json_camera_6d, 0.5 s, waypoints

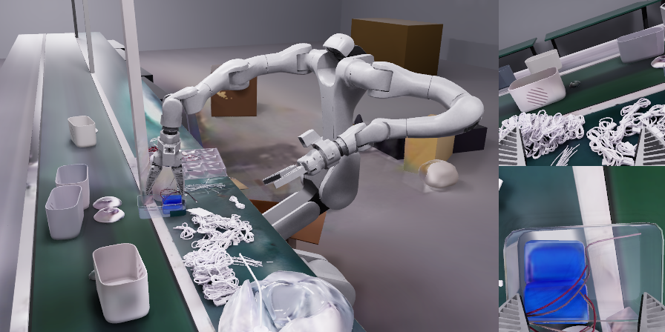R -312 100 1927, -14 92 37, -98 -7 -19, 119. L 70 54 1656, -87 45 -19, -23 -4 97, 119. Camera 819, 0 -94 -34
{"right": {"position": [-0.312, 0.100, 1.927], "rotation": [0.148, 0.390, -0.909, -0.979, -0.071, -0.190], "gripper": 0.119}, "left": {"position": [0.070, 0.054, 1.656], "rotation": [-0.429, -0.893, -0.134, -0.229, -0.037, 0.973], "gripper": 0.119}}

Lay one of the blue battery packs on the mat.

{"right": {"position": [-0.310, 0.119, 1.935], "rotation": [0.143, 0.391, -0.909, -0.982, -0.055, -0.178], "gripper": 0.103}, "left": {"position": [0.070, 0.054, 1.656], "rotation": [-0.429, -0.893, -0.134, -0.229, -0.037, 0.973], "gripper": 0.119}}
